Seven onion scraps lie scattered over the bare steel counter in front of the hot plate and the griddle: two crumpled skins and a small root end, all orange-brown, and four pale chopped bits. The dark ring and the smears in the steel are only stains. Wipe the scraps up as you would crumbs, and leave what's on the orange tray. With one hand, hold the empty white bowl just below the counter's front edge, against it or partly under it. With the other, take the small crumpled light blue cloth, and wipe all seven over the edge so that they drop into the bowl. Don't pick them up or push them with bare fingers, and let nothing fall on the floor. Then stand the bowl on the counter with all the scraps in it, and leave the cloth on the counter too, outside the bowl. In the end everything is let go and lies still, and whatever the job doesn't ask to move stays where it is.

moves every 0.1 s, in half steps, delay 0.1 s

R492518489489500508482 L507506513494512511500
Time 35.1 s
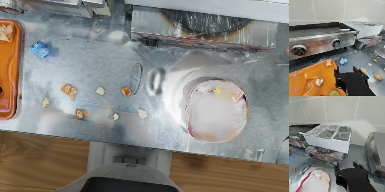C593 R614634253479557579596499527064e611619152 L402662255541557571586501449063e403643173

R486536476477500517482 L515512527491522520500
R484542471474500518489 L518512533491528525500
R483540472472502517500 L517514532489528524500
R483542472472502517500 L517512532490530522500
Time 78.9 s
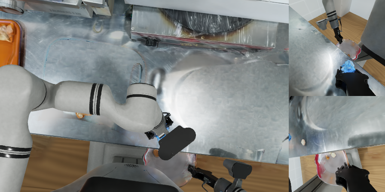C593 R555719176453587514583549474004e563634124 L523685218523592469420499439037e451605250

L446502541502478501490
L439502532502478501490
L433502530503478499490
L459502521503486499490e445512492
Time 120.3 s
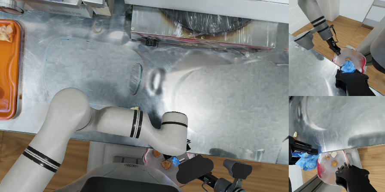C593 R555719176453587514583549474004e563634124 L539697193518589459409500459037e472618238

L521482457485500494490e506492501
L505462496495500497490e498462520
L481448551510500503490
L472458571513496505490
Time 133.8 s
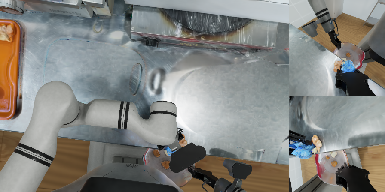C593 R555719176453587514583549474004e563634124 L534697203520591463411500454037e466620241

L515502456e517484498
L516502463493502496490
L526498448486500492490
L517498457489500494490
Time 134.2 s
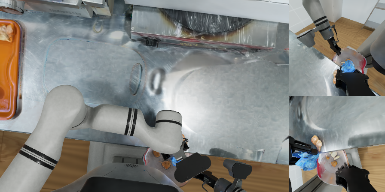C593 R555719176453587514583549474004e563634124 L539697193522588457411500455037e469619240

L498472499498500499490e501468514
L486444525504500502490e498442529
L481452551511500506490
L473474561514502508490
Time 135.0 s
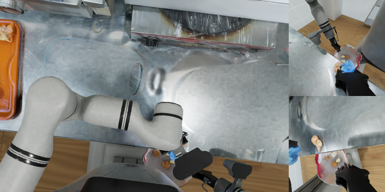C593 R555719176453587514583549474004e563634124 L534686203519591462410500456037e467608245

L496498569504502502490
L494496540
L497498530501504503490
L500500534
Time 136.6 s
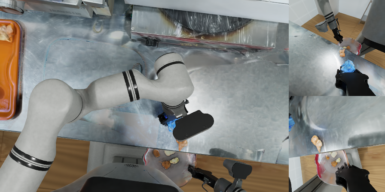C593 R555719176453587514583549474004e563634124 L533686226516591462408500461037e470605244

hold
hold
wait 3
R514500499 L513518480
R529500498 L526538462
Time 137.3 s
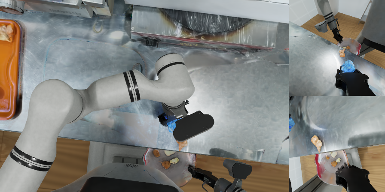C593 R556719176453587514583549474004e564634124 L534686224515591462408500461037e471606243

R530500496 L522536464
R531500494 L516534468
R538500493 L516540463
R527500497 L517526448
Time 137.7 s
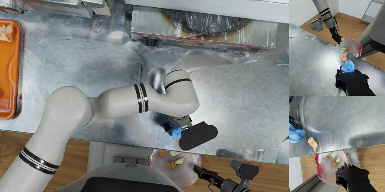C593 R562719175453587515583549474004e568633125 L538693217515591462408500462037e474609240

R507498499 L520510443
L524500440496500495490
L522500439491500495490e507500495
L521500441487496495490e506502494
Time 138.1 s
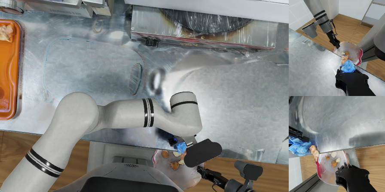C593 R564719175453587515583549474004e570633125 L543695204517590460408500461037e477612237

L524496440485496494490
L522492444488496493490
L520488447488496493490
L503476495498498499490
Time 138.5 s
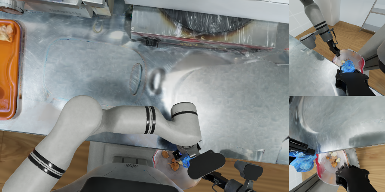C593 R564719175453587514583549474004e570633125 L547694192522585452409500459037e478613236

L485464540511498506490
L483464555515500506490e497440521
L476476555513496505490e487450523
L471484561513492505490
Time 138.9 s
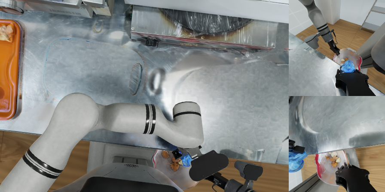C593 R564719175453587514583549474004e570633125 L545688198519588457409499458037e477606239

L465486568513490505490
L476492544509492505490
L471498541504488502490
L456502547502482501490
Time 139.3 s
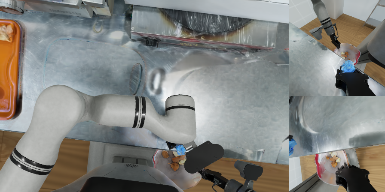C593 R564719175453587514583549474004e570633125 L539685208519591464412500453037e471601244

L450504562502476501490
L469502540503484499490
L466502541503484499490
L456500547500480500490
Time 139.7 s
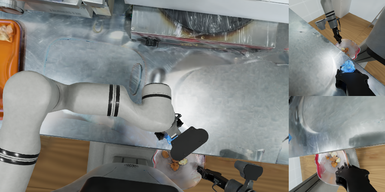C593 R564719175453587514583549474004e570633125 L531685216523592468419500442037e460600249

L448502561502476501490
L468502537500484500490
L465502538500484500490
L456502547500480500490
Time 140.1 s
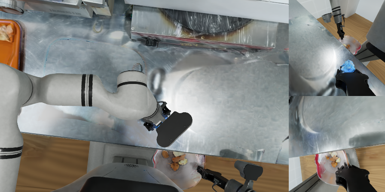C593 R564719175453587514583549474004e570633125 L523685225527592471427500432037e448600251

L449504554500476500490
L465502538500484500490e451510498
L471502532500488500490e461512497
L473500528500486500490
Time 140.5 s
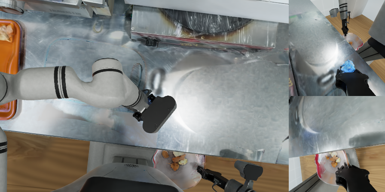C593 R564719175453587514583549474004e570633125 L515685233531592474436500423037e438600251

L471502527500488500490
L479502522501490498490
L483500518500492500490
L487500516500494500490
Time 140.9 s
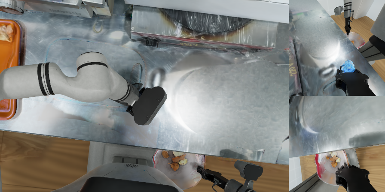C593 R564719175453587514583549474004e570633125 L510686238533592476442500419037e431600251

L489500512498494499490
L490502510
L492502510500496500490
L491500509500494500490
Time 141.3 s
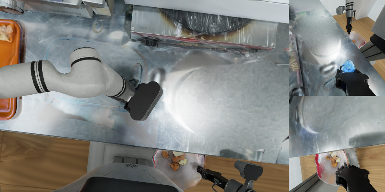C593 R564719175453587514583549474004e570633125 L508686240534591477444500417037e429601250

L491500509
L491502509
L494500506
L497500505
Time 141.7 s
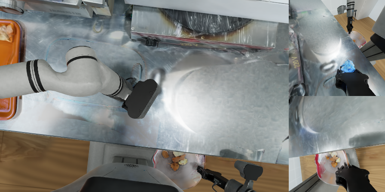C593 R564719175453587514583549474004e570633125 L507686241534591477445500416037e428600250

hold
hold
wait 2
R511500472 L498514499
R522500444 L498526499
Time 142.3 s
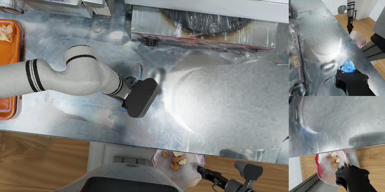C593 R564719174453587515583549475004e570633125 L507686242534591478446500416037e427601250

R519502449 L498524499
R517500452 L500524500
R523500442 L502530501
R520502447 L501524498
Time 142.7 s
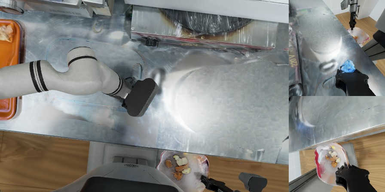C593 R568719164453587515583549476004e569628121 L507691242534591478446500416037e428604250

R517476466 L501522498
R518450471 L500528500
R514462474 L498524499
R508456486 L501510498
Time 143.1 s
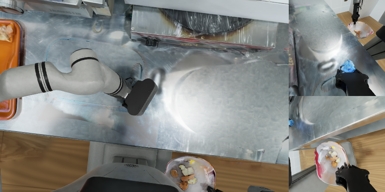C593 R573713157453587515583549474004e570623118 L507696242534591478446500416037e428606249

R510438494
R510438494
R510438494
R510434494
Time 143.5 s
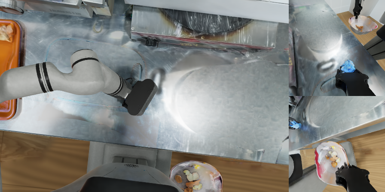C593 R575701156453587515583549474004e571617116 L507696242534591477446500416037e428607249

R511438492
R511442509
R513442523
R510454524
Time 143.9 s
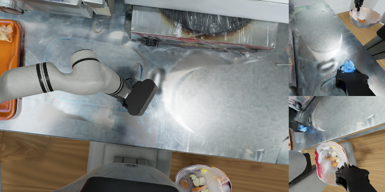C593 R577688158453587515583549474004e575611115 L507696242534591478446500416037e428607249

R508478539
R510496560
R511500572
R509500571
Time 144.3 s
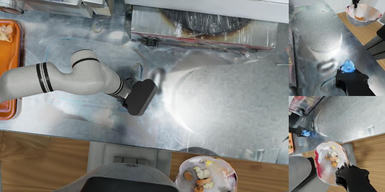C593 R579684167453587514583549473004e583610118 L507697242534591478446500416037e428607249

R509500571
R511502572
R511502572
R512502573
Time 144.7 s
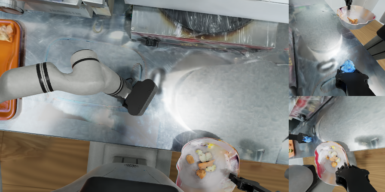C593 R581684182453587514583549474004e594614126 L507697242534591478446500416037e428607249

R512500573
R512500573
R511502572
R511502572
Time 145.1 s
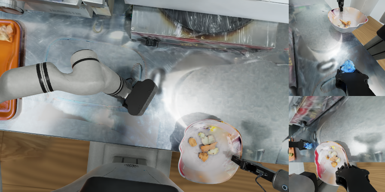C593 R583684197453587514583549474004e603617137 L507697242534591478446500416037e428607249

R512500573
R512500573
R510500569
R507500545
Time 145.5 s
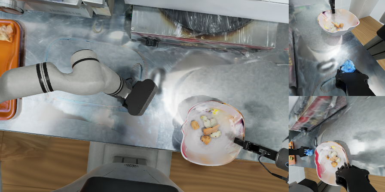C593 R585684211453587514583549474004e610619149 L507697242534591478446500416037e428607249

R507506536
R507510533
R504508534
R502508529
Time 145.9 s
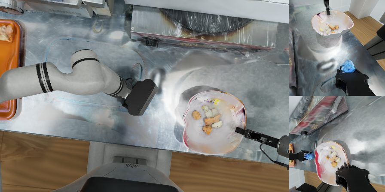C593 R586685219453587514583549474004e612620157 L507697242534591478446500416037e428607249

R503508524
R502506517
R500508509
R499512502
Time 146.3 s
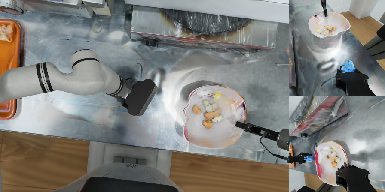C593 R586686222453587514583549474004e613620161 L507697242534591478446500416037e428607249

R499512502
R501512503
R502512501
R499512502
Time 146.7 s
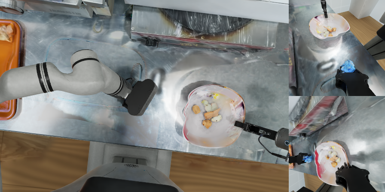C593 R587688223453587514583549474004e612621161 L507697242534591478446500416037e428607249

R499508502
R499504502
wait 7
R500502500501502498533 L500500500500498500527
R500502500501500498533 L500500500500498500527
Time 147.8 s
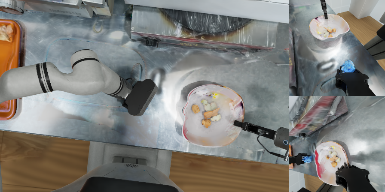C593 R586689223453587515583549474008e612622161 L507697242534591478446500416038e428607249

R502500496498500499524 L500500500500500500522
R503500499498500499507 L499500502500500500506
hold
hold
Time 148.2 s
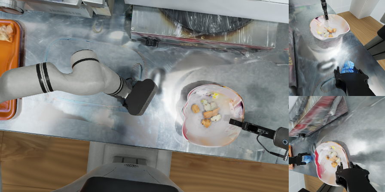C593 R586689223453587514583549474035e612622161 L507697242534591478446500416062e428607249

hold
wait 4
R515472494 L493466505
R528446490 L483434511
R535430490 L481418517
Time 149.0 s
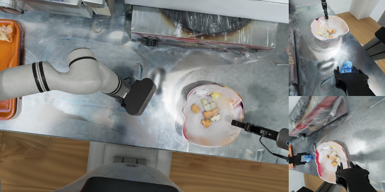C593 R588686222454587514584548474035e613620161 L505692242534591477447499415062e427604249

R532426488 L480416516
R528420490 L483410514
R527416492 L484404512
R515450497 L492442507e492480498
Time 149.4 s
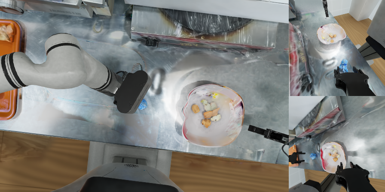C593 R594670220454587514584548474035e616611161 L501674245534591477447499415062e423595249

R505486498 L498484504e498504499
L498504499
hold
hold
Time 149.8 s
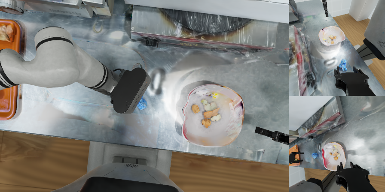C593 R596666220454588514584548474035e617607161 L501669246534591478447499415062e422592249

hold
hold
hold
hold
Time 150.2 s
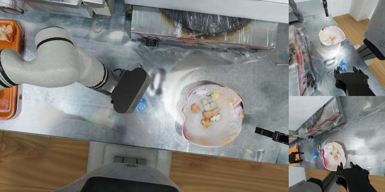C593 R596666220454588514584548474035e617607161 L501669245534591478447499415062e422593249

hold
hold
hold
hold
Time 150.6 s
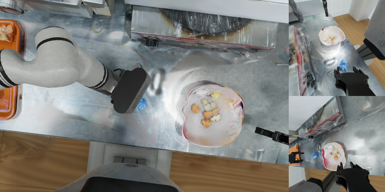C593 R596666220454588514584548474035e617607161 L501669246534591478446500416062e422593249

hold
hold
hold
hold
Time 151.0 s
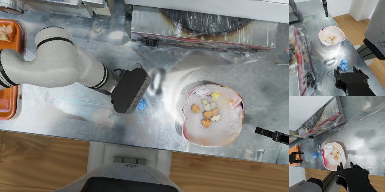C593 R596666220454588514584548474035e617607161 L501669246534591478446500416062e422593249

done
